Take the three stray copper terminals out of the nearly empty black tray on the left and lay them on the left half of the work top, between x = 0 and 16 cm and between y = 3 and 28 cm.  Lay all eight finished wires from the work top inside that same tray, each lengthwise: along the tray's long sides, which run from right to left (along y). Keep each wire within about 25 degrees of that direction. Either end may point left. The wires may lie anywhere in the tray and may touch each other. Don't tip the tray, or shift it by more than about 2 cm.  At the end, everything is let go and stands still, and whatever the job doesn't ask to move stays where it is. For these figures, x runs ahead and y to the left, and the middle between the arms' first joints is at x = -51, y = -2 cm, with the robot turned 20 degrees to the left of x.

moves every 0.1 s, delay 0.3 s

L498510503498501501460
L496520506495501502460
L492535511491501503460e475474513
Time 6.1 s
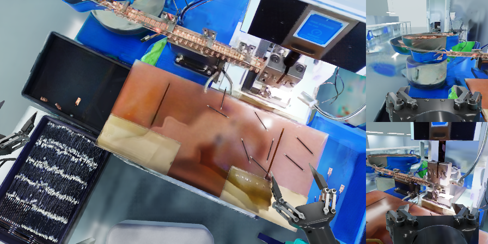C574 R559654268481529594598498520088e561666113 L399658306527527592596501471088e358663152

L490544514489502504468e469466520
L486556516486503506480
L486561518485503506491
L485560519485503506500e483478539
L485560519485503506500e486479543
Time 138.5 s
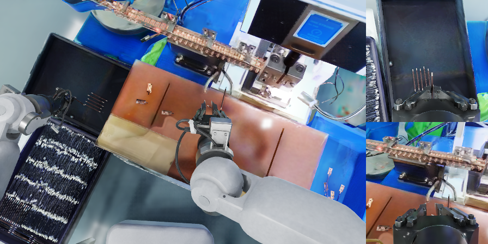C574 R518678316505567574600502492017e589594219 L404725333505589545548458577004e374662212

R516524506497507499500 L495551501496496501497
R509521504 L499541502
R505517501 L499527502
R504514499 L499519501
R502507500 L498509502
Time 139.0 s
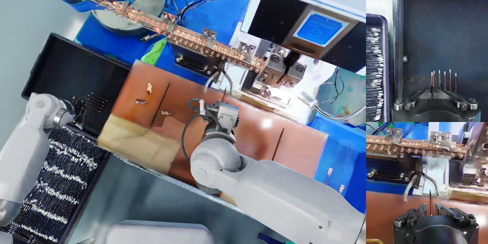C574 R529688320518572567597500475017e585597224 L403757335498594534539469587004e388665220

R502505498 L499503500
R501504498
R500504498
R500504498
R501503498
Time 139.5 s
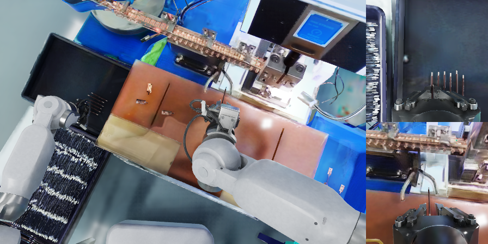C574 R529691321518572567597499475017e585599224 L403761335498594533539470587004e392665223

R501502498
R501501499
hold
R500504501 L499501500500500500514
R499507503 L499501500500500500509
R499507502 L499501500500500500507
R499506501
R500504501500499500483
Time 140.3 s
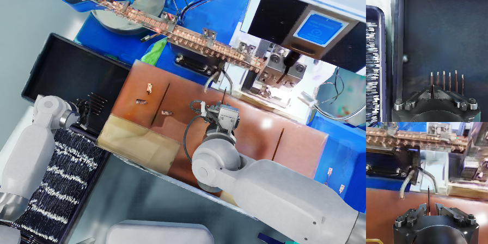C574 R529693321518573566597499475017e585599224 L403761335498594534539470587012e392665223

R499504501500499500483
R501503500500500500491
R501502499
R500502499
R500502499
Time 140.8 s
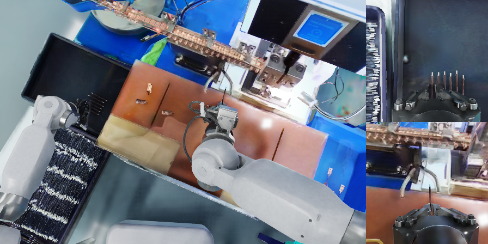C574 R529694321518572567597499475003e584600225 L403762335498594533539470587012e391665222

R500502499
R500502499
R500502499
R500502499
R499497495 L499489498
R497492492 L498478496
R491484487502496501498 L499462495501501499500
R487476486504491501498 L501452494
R480475483506488501498 L503440497507506499510
R474475482507486502498 L507433499512510498510
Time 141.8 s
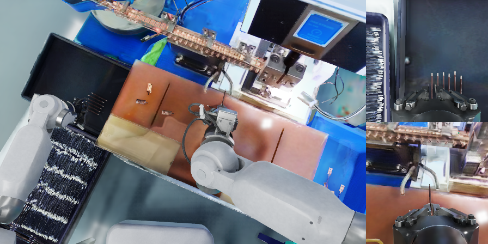C574 R528693319517572567597499476003e585600224 L402756333497594533540471587012e388665220

R468479482506486502498 L506433497513512497507
R468481484507486502498 L508432499514512497500e476499475
R464484486507485502498 L508432501514511497500e481497479
R465488486506486502498 L510433500513511497500
R463489489507486502498 L509432501513511497500
